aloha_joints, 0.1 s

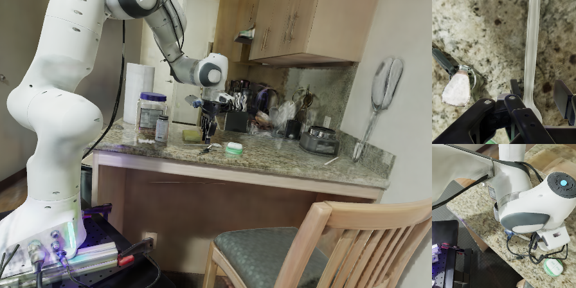R joints 11 14 -6 -113 2 127 32, 599 58 26, 0 1 -100, 50 87 1, 39. Camera -219 -652 319, 75 60 -27, 65 -74 16
[0.186, 0.236, -0.097, -1.969, 0.037, 2.210, 0.564, 0.45]

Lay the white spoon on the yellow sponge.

[0.188, 0.239, -0.100, -1.997, 0.032, 2.243, 0.575, 0.44]
